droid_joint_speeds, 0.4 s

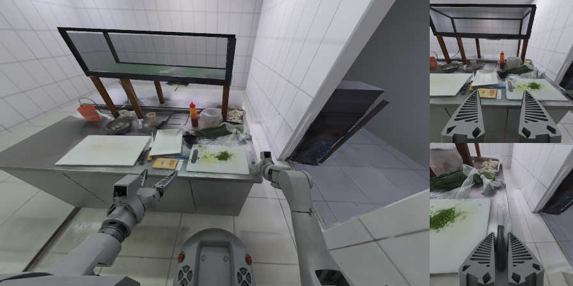R joints -60 -3 0 -124 11 -69 -11, 559 -240 18, 69 -4 -72, -5 -100 0, 37. L joints 127 -3 -8 -162 -5 17 -7, 354 252 215, 93 -2 -37, -1 -100 2, 119. Base. Camera 65 27 654, 74 0 -67, 3 -100 2

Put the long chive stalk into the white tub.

[0.01, 0.03, 0.01, -0.23, 0.03, -0.22, -0.02, 0.68, 0.00, 0.00, 0.00, 0.00, 0.00, 0.00, 0.00, 0.01, 0.000, 0.000, 0.000]
